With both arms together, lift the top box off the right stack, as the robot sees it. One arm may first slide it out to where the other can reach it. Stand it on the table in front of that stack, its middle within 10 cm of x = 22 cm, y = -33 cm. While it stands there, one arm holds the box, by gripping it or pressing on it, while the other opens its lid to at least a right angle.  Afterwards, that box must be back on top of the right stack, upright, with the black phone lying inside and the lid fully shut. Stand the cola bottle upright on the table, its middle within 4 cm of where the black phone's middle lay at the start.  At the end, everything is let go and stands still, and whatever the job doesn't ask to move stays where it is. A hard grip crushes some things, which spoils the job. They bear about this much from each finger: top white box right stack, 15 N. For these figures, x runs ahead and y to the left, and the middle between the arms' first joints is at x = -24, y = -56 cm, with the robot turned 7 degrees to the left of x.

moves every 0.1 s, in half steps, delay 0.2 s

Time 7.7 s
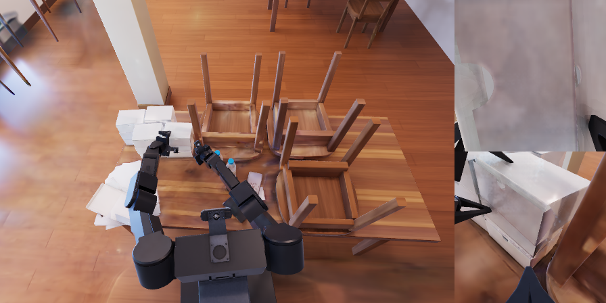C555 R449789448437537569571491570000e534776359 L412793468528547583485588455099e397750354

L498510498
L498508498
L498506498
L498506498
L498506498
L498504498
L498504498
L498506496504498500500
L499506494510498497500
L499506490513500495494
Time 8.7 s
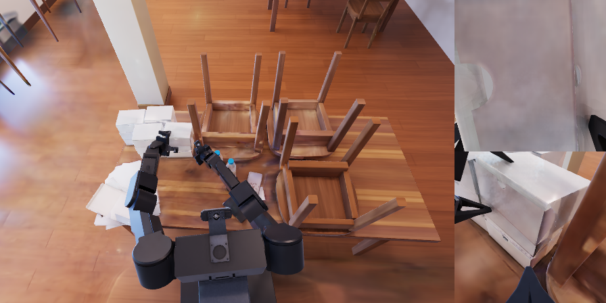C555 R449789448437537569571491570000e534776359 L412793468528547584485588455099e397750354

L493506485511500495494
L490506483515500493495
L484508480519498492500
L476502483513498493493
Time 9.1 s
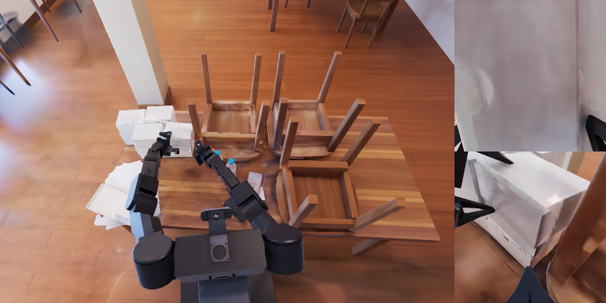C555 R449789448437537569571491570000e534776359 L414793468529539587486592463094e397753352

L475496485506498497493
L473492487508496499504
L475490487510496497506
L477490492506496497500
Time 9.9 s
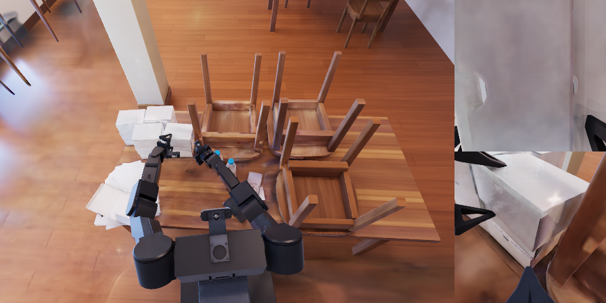C555 R449789448437537569571491570000e534776359 L415794466531529590490596472093e396758348

L474490495
L480490498
L494492499
L502492500
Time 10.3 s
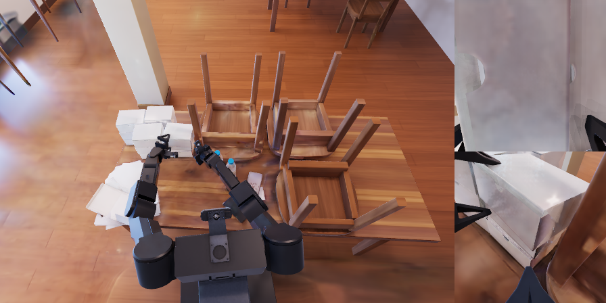C555 R449789448437537569571491570000e534776359 L411793465530529591491596472093e395758347

L502496500
hold
hold
hold
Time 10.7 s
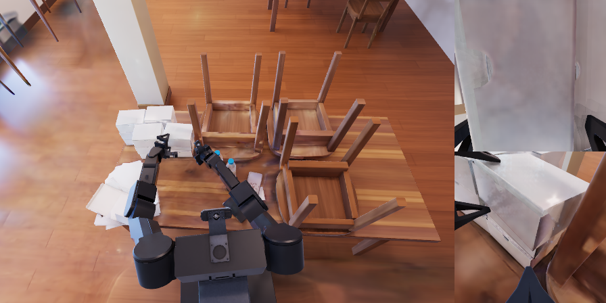C555 R449789448437537569571491570000e534776359 L411792465530528591491596473093e395758347

hold
L496500500506500497500
L496496498513500495500
L496504496513500495500
L501510494513500493500
L504510496513500493505
L510508499513502493505
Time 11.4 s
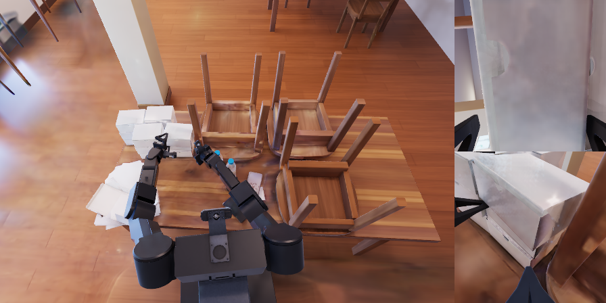C555 R449789448437537569571491570000e534776359 L410790465530517594493598484093e395759346

L520508502513502491506
L522510502513502491500
L522512500507502495500
L516514502
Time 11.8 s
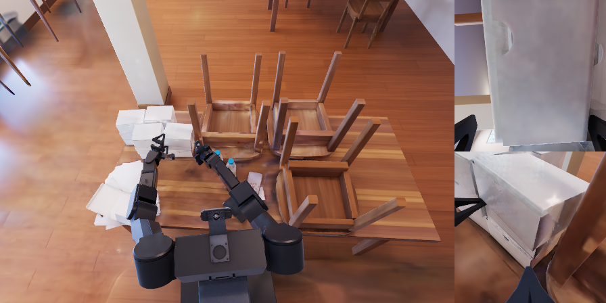C555 R449789448437537569571491570000e534776359 L408789464531505595497600496098e396761345

L518504504498502498488
L518502504498502498488
L518500504500502498493
L518500504
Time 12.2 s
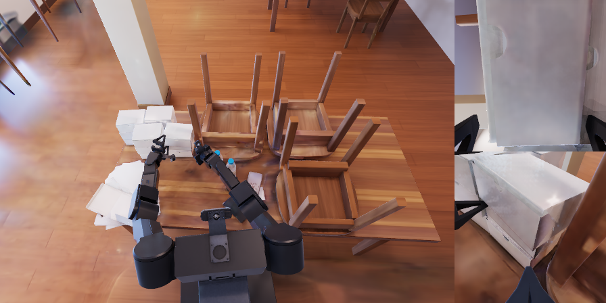C555 R449789448437537569571491570000e534776359 L408790463531503595498600497090e398762346

L518500504
L514500503
L506500503500500500488
L502498502500500500488
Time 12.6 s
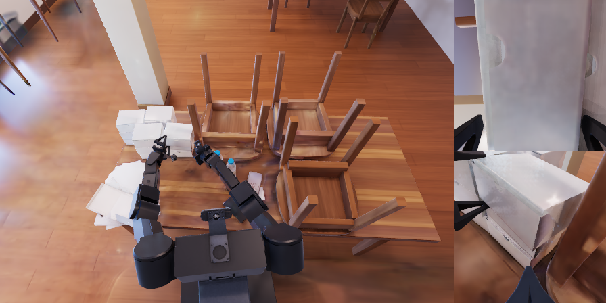C555 R449789448437537569571491570000e534776359 L410790464532503595499600497087e399762346

L502498502500500500494
hold
hold
hold
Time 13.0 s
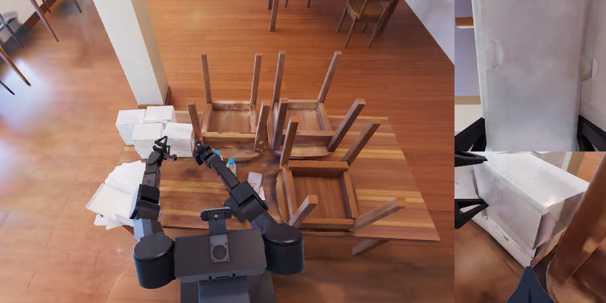C555 R449789448437537569571491570000e534776359 L410790464532503595499600497074e399762346

L500500500500500500494
L500500500500500500494
hold
hold
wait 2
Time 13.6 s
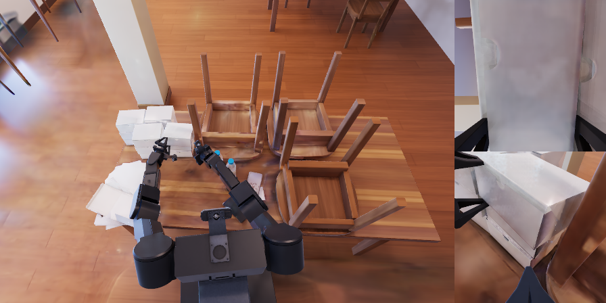C555 R449789448437537569571491570000e534776359 L410790464532503595499600497070e399763346

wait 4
L499500486500496500495
L499500472500492500495
L499502456502494502495
L483500452500492502508
L483494470
L486496484
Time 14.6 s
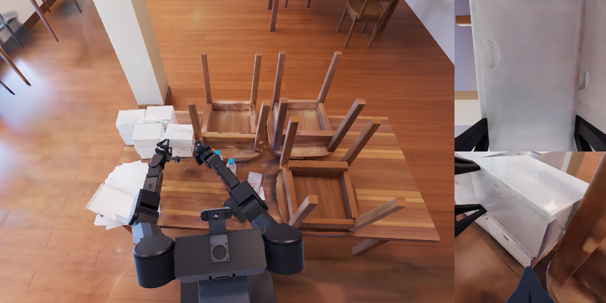C555 R449789448437537569571491570000e534776359 L413791460527503596500600497070e397767341

L486496495
L483498494
L483500494
L483500494
L483502494
L488502497
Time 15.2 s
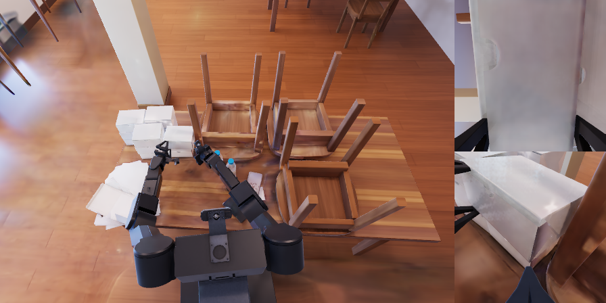C555 R449789448437537569571491570000e534776359 L412791457526503597500600496070e395768337

L496502498
hold
hold
R494506519500500500508
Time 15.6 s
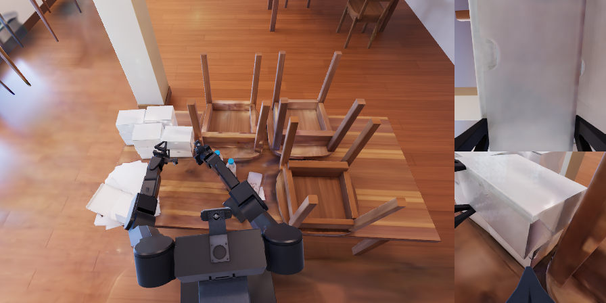C555 R449789448437537569571491570000e534775360 L410791457525504597500600496070e394768336

R488510541
R483516548
R476516540
R473520525
R476522520
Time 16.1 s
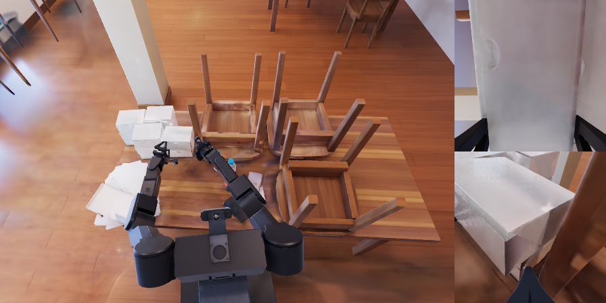C555 R448789456438536570572490569000e531769365 L410791457525504597500600496070e394768336

R483516510e482466520
R488510501e493478513 L504500500
R494510495
R494510495 L506500501
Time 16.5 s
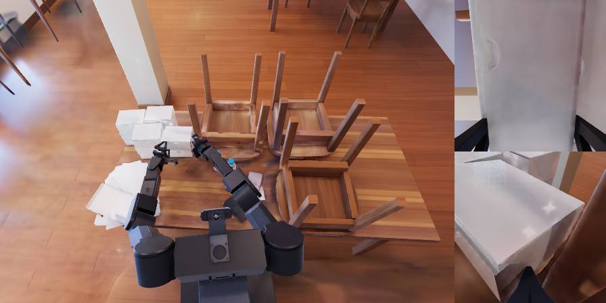C555 R444790460438537569572492569000e526761370 L410791457525504597500600496070e394768336

R496490496 L506480501
R498470496 L506462501
R494446497 L506444501
R496442498 L504436502506502501500
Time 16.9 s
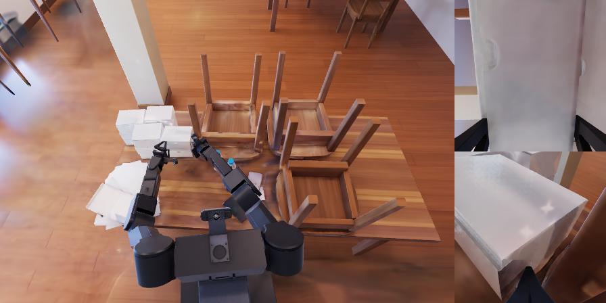C555 R444790460439539569572491569000e526760370 L410790457524505597500600495070e393768336

R498444500e517490510 L508434503506504501500
R498442500e519486514 L508434505
R500458502506498499500 L505450507
R498470502506498503500 L503468506
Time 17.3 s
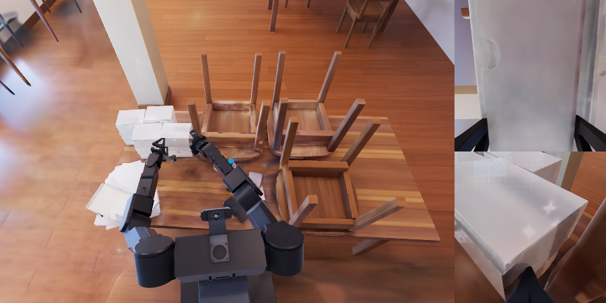C555 R443782459438540568572493569000e527760371 L409782456524506597500600494070e390767334

R498486500 L503484506
R498488500 L502488504
R498490502 L503488506
R498490502 L501488506
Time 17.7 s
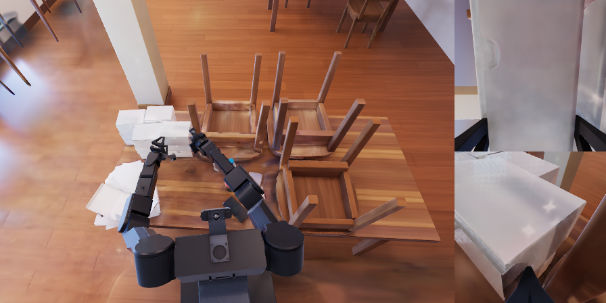C555 R444779459438539569572492569000e528759372 L410779456524505597500600495070e388766333

R498490500 L502490504
R498494500 L504492502
L502496502
hold
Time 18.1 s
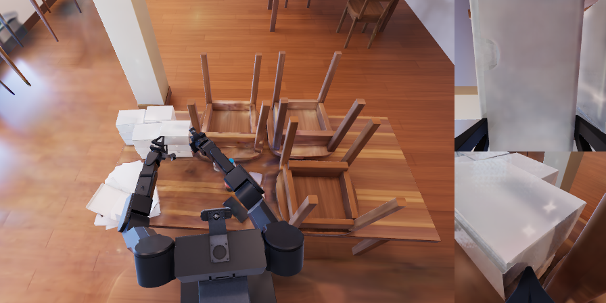C555 R444778460438538569572492569000e529759372 L410778456525504597500600496070e388766334

hold
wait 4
R500496466496506504500 L502494466
R497488431493512509500 L499488432
R489484392494510517500 L499480397
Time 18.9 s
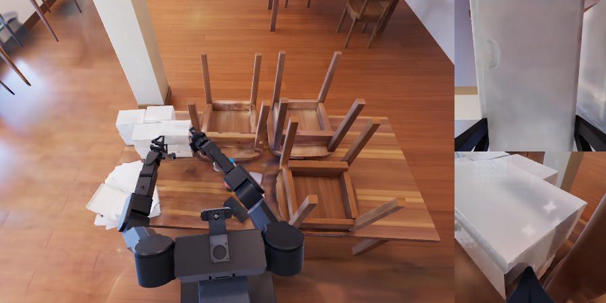C555 R444777460439538570573492568000e529760371 L410777456525504597500600495070e387766332

R495496379492510515500 L502490386
R509486378494510515500e524578428 L524480382
R523482380496510518500e531568431 L536472383506500499500
R533490377497508514500 L545480380
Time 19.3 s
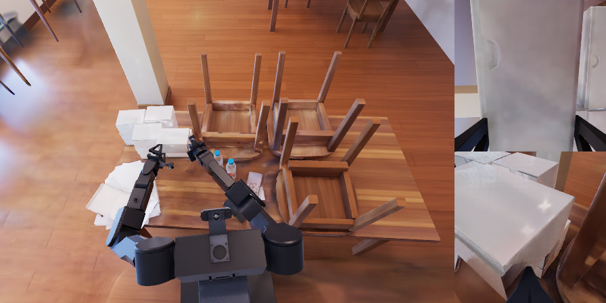C555 R444774442443538573580502560000e531774360 L410775438524506597499600494070e379768317

R541506376493510513500 L553490379
R539508375493512513500 L551492381502502500500
R539508377493512513500 L550492383
R534530387493510513500e529548411 L548514390498502498500
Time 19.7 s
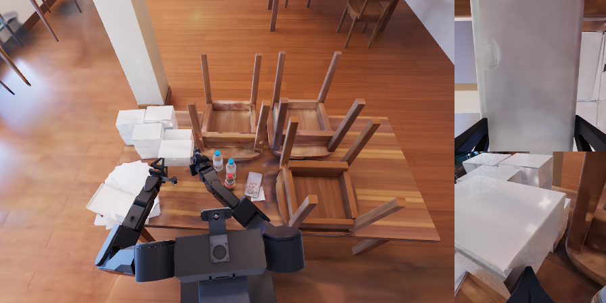C555 R451773420447536577584513552000e536787346 L417775416522505597499600495070e374769299

R533554397493510513500e534542409 L543538400494500499500
R524588422491510509500 L532570427486500499500
R516610439489512509500 L524588448482502496500
R510624465485512508500 L513604471482500498500
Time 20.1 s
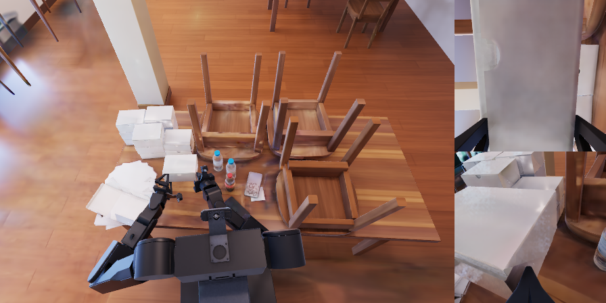C555 R458779401450534580587523544000e541796329 L424781396521509597499600491070e373769285

R504640476481512508500 L510618483480498498500
R506642485486510503500 L513622489478496496500
R502640482486508503500e502508462 L509620489478496496500
R502612484488504499500e504504482 L505596488484498498500
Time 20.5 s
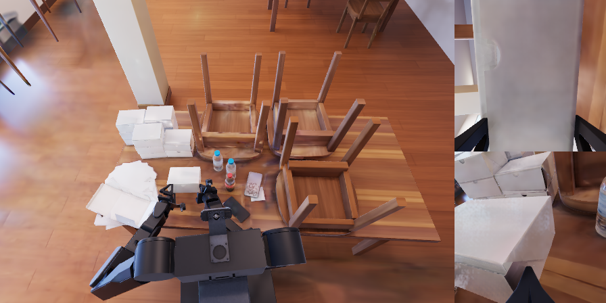C555 R460799396454532583588532536000e542800315 L426799391521520596499598480070e375772281

R505588486493500493500 L505572490490498499500
R505570486494500497500 L505554494
R503564486494500497500 L509552495
R510550485492500497500 L513536495
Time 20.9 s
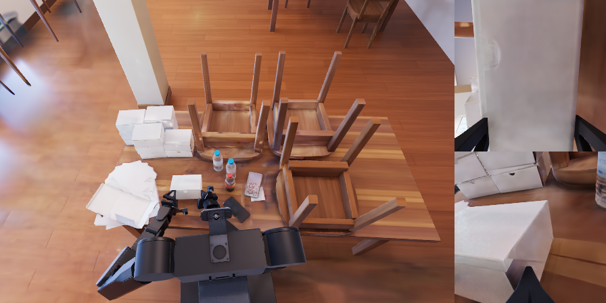C555 R459815396456533583588535533000e542801312 L426815390520528594499596472070e379776282

R514534485492500497500 L513518495
R512520485e514500497 L509510495
R511520487e514500499 L511508495
R509514491 L511508495
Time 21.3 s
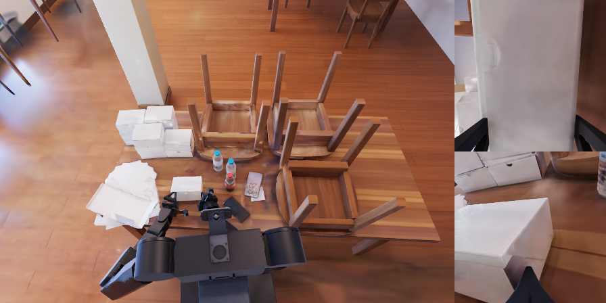C555 R460820395456535583588535532000e543801312 L426819390520528594499596471070e381778282

R505510492 L513506495
R505508492 L506504497
R503508492 L500504496
R502504496 L500504496
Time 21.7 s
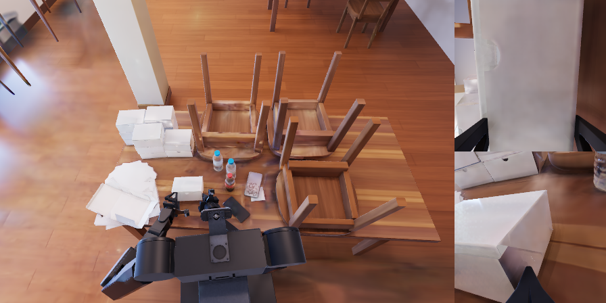C555 R461822394456536582588535532000e544801312 L427820390520528594500596471070e382778282

R502504496 L500504496
R502504496 L500502496
R502504496 L500502498
R502504496
R502504496
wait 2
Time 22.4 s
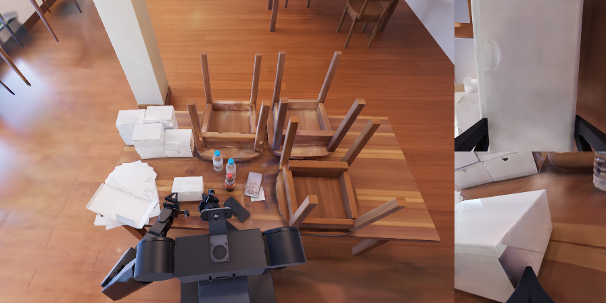C555 R461822394456536582588535532000e544801312 L427820390520528594500596471070e382778282

hold
hold
L500500502500500500514
R502502498 L498502504500500500510
R503510492 L498492504502500498517
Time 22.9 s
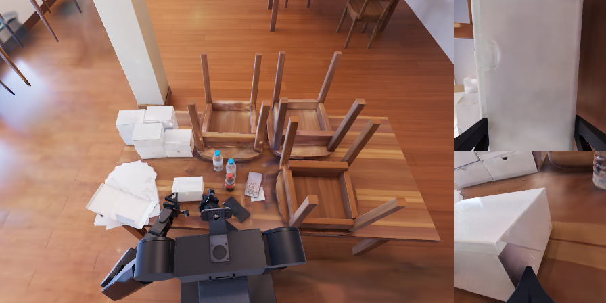C555 R461822394456537582588535532000e544801312 L427820390520529594500596471073e382778282

R501518488 L497488506502498500512
R499522486 L494486495502498500515
R499522486 L491488487502500498510
R499524486e508498505 L487488472502500500505
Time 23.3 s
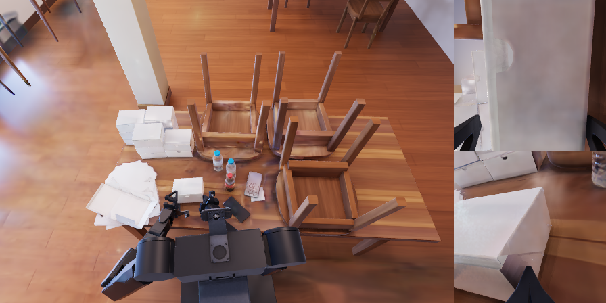C555 R461823393456536583588535531000e545801311 L427821389520530593500595470092e382778281

R499526486e509498507 L477484465
R499520492 L475472465
R500510500 L475462471
R496506500 L483464490
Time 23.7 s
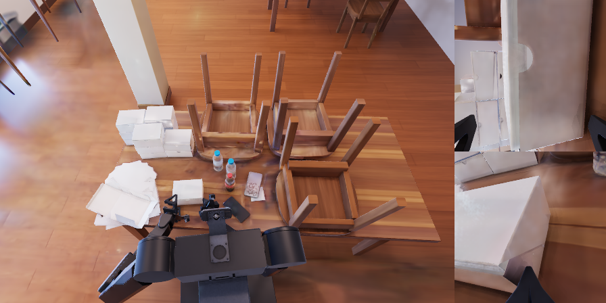C555 R461827390456536582588535532000e546801310 L428821382521530593501595469099e381777277

R496506500 L486474503
R496506500 L487484507
R496504500 L487486507
R496504500 L487488507
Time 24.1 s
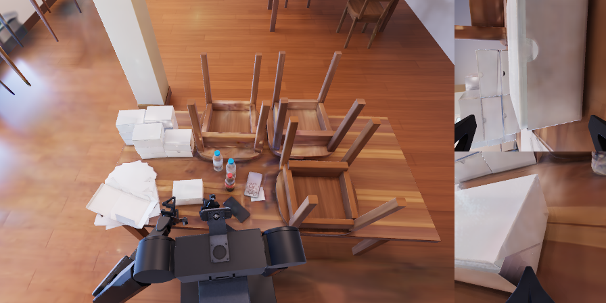C555 R462827390456536582588535532000e546801310 L427818379521530593500595469099e378774274

L487488507
L487490507
L491492505
L497494506
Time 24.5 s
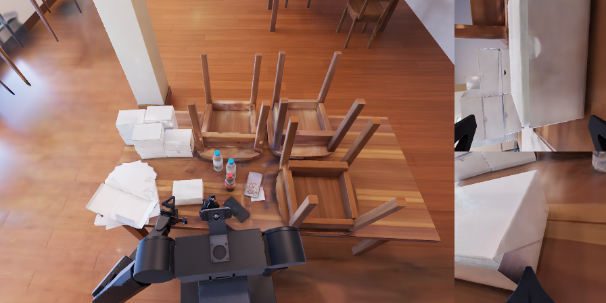C555 R462828389456537582588535532000e546801310 L426818379521530593500595470099e378774274

L500496504
hold
hold
R500498502500500500490 L496498498485506494488
R500496504 L497498494471510489488
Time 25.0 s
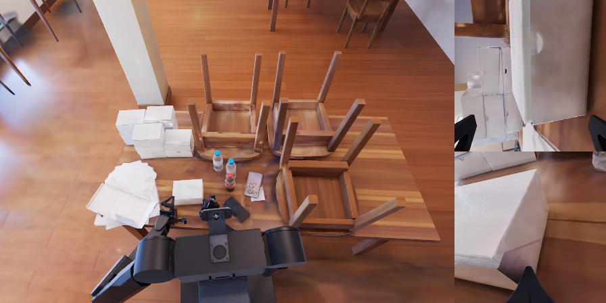C555 R462828389456537582588535532000e546801310 L425817379520530593500595470099e377773274

R500496504 L488482497467516490475
R500496504 L492476503459516486482
R500496504 L487476505459514486473
R500496504 L485476508459512484483
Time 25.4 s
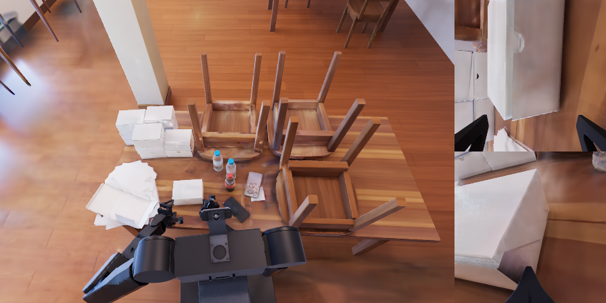C555 R462828389456537582588535532000e546801310 L424820375531551580507583445072e371766277

R500496504e507498515 L476484514459504484474
R500496504e506496517 L465488523461496486484
R497492506 L453498527459488486476
R508498505 L447502531461480486485
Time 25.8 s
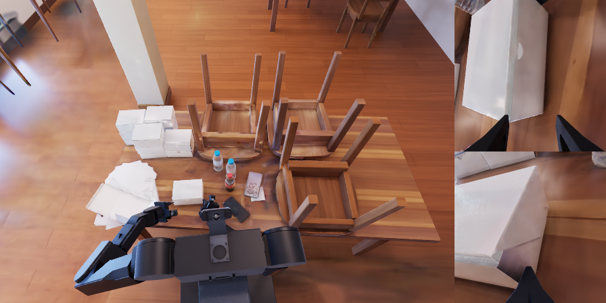C555 R461828389456538582588536531000e546801311 L424816374546568556512558420036e365759285

R508500503 L445504541461476486482
R504502500 L453508541459478484491
L474516580463480488491
L493528606466484494500
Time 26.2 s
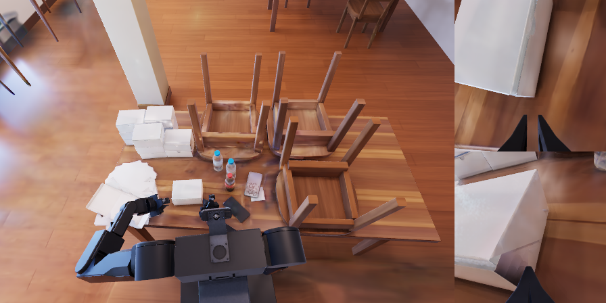C555 R461828389456537582588535532000e547801312 L415815378550578538527528408006e365757294

L517542606475488493500
Re505498513 L517554584478490496500
Re507496515 L511572547484494498500
L513576530494498499500
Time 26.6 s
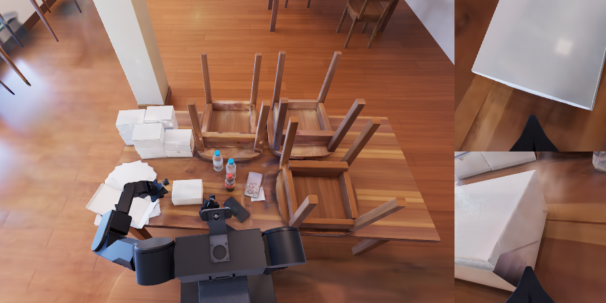C555 R461828389457537582588535531000e547801312 L414819396550582527536508407000e372760314

L515548510
L516518504
L513500507
L515498510
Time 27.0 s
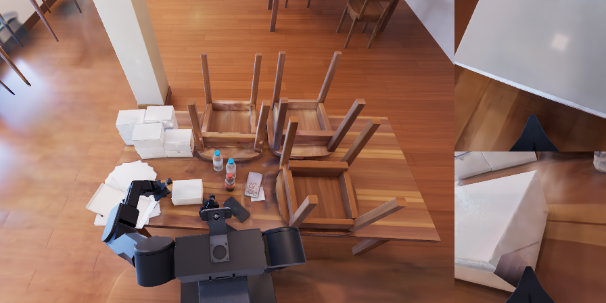C555 R461828390456537582588534532000e547800314 L413830400548584523538504408000e377762322

L515498510
L515498508
L514502503
L508504501
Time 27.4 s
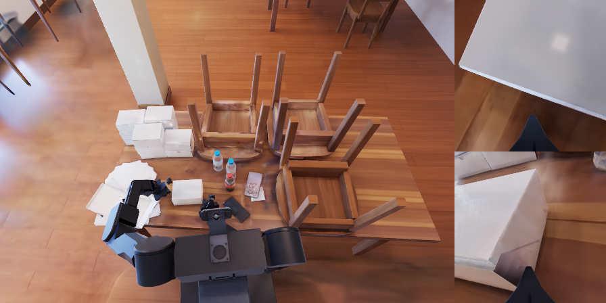C555 R461828389456537582588535531000e547800314 L414830400549584524538504408000e378762322

L504504500
hold
hold
hold
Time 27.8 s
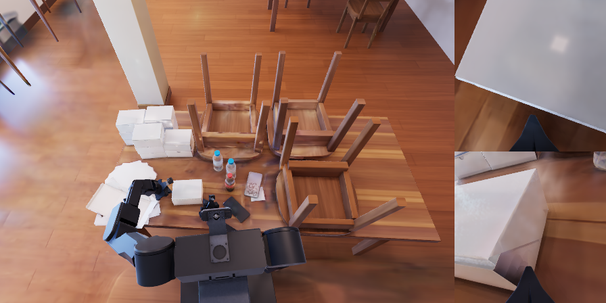C555 R461828389456537582588535531000e547800314 L415830401549584523538504407000e378763323

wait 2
L503500510
L506500523
L514498520
L521500508
L536502498
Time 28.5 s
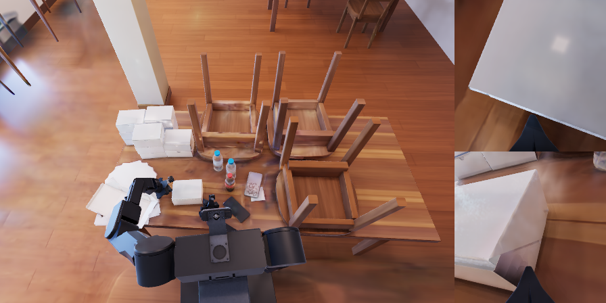C555 R461828389456537582588535531000e547800314 L416830404549584524538504407000e380763326

L550502499
L544498499
L529506489
R494498497 L514506481490502495500
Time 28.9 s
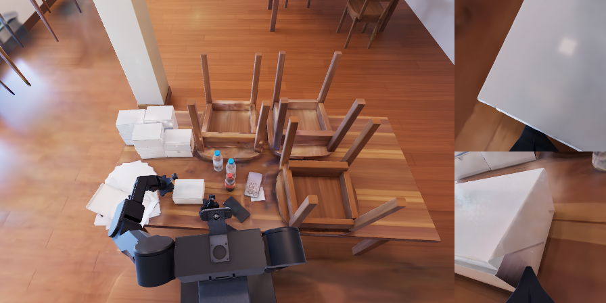C555 R462828390457537582589534531000e548800314 L421829407547585525539506408000e382764327

R496498500 L512502479484502496500
R496498500 L514496479480502496500
L518490482478502496500
R496498500 L517486488478502496500
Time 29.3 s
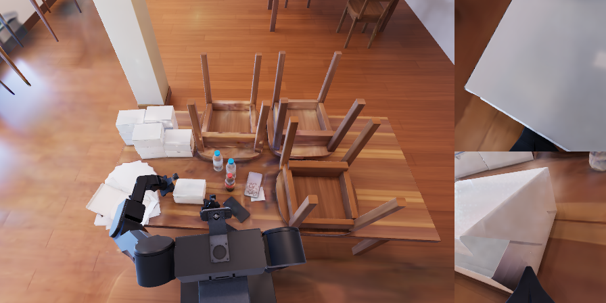C555 R463829390457538582589534531000e548800314 L422828404548586519539498408000e383764328

R496498500 L517484490478502496500
R496498500 L515486492478502496500
R496496500 L515488492478504496500
R496498500 L515492493482504498500
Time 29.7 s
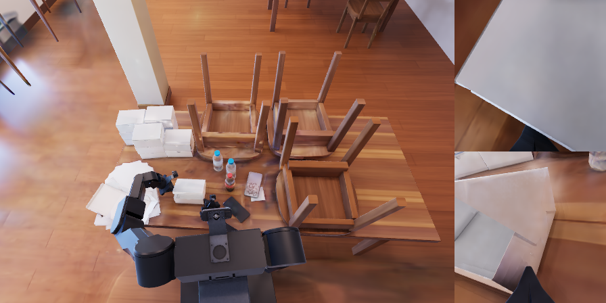C555 R463829390457538582589534531000e548800314 L422825401549587504540482410000e384763331

R496496500 L515496493486504499500
L515502493492502499500
R496498500 L515506495
R498498500 L515506495e500498502
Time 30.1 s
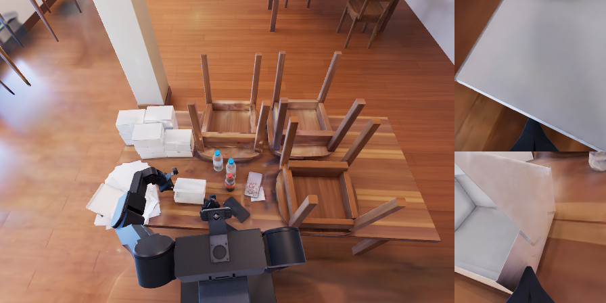C555 R463829390457538582589534531000e548800314 L422821400550586495539472412000e384759335

L513506493e500498502
L511504491
L509502493
L509500495
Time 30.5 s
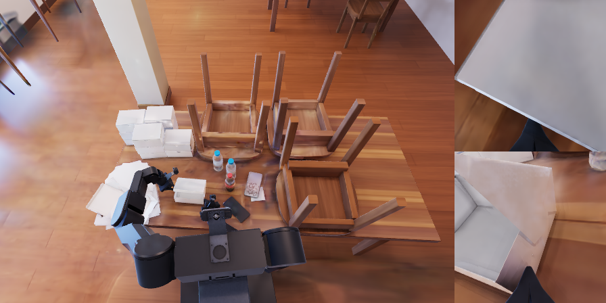C555 R463829390457538582589534531000e548800314 L422822401549587494540471413000e384758336

L509502495
R498498500 L509502493
R506498501 L493502493
R516498500 L474498497
R516484498505496494500 L475500489509492493500
R519474494510494485500 L480498484519482490500
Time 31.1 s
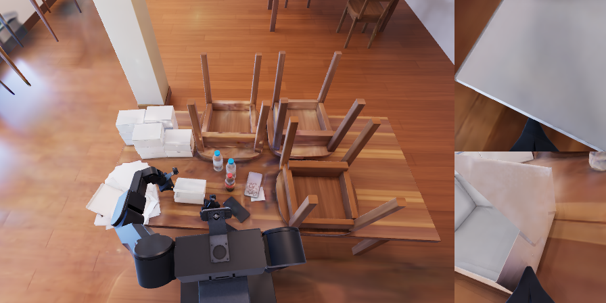C555 R462829390457537582589534531000e548800314 L422822400551586494538471412000e384759335

R519468492514492479500 L476496461528476483500
R521466494516492480500 L471500447530472481500
R519464496516492480500 L475492449532472481500
R517466494514492479500 L482484456534474481500
